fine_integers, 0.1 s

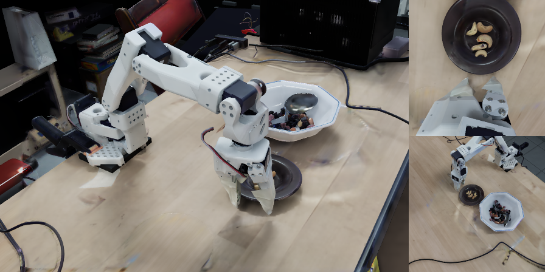R 253 -17 28, 1 1 -100, 96 27 1, 37. Camera 464 -387 430, -49 66 -57, 83 56 -7
25291,-1659,2847,19002,25011,176,3659

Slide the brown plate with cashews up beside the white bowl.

24819,-2436,6447,18946,24844,349,3606
